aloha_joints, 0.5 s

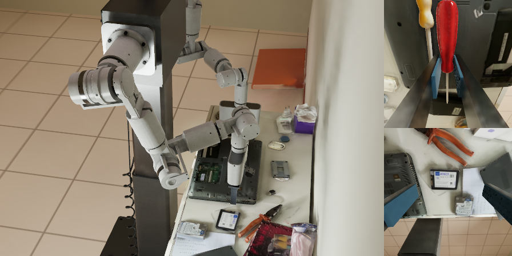R joints -75 103 65 -86 -5 106 27, 323 -116 167, -1 1 -100, 0 -100 -1, 94. L joints -85 -80 141 -102 -3 91 35, 267 299 65, 0 0 -100, -100 -7 0, 15. Torso joints 414. Base. Camera 504 -1560 1453, -18 80 -58, 97 23 0
[-1.487, -1.397, 2.456, -1.777, -0.047, 1.589, 0.604, 0.16, -1.311, 1.806, 1.126, -1.504, -0.087, 1.842, 0.464, 1.00, 0.414, 0.000, 0.000, 0.000]

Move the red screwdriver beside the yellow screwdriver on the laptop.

[-1.481, -1.397, 2.456, -1.757, -0.042, 1.565, 0.605, 0.00, -1.311, 1.806, 1.126, -1.504, -0.087, 1.842, 0.464, 1.00, 0.414, 0.000, 0.000, 0.000]
